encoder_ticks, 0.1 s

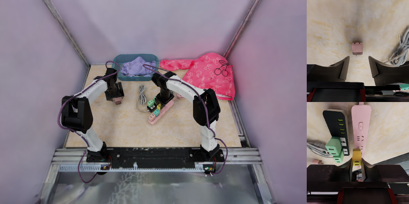R joints 37 117 99 -71 1 82, 295 -42 88, 1 1 -100, -70 -71 -1, 27. L joints -8 104 76 -44 -8 -23, 372 259 67, 32 10 -94, 27 -96 0, 65. Camera -107 -21 856, 49 3 -87, 0 -100 -3
2472,3380,3176,1243,2061,2977,27,1953,3228,2912,1553,1953,1783,65

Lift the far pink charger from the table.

2466,3380,3170,1242,2059,2965,11,1964,3250,2911,1568,1955,1785,66
